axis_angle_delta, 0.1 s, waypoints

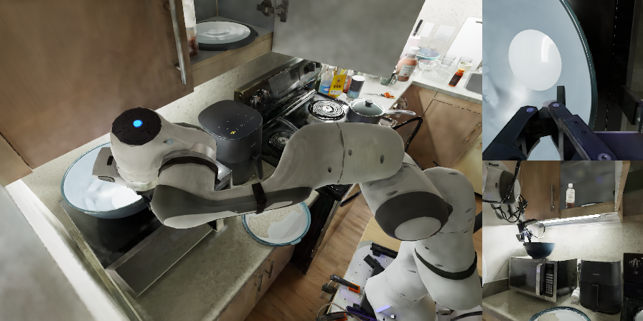R 682 365 396, 41 -5 -91, -90 11 -41, 57. Camera 235 532 930, 43 -57 -70, -80 -60 0

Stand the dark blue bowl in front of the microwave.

position: 0.6 0.1 -0.2; rotation: 0.46 -0.16 -0.87 0.4; gripper: 5.7
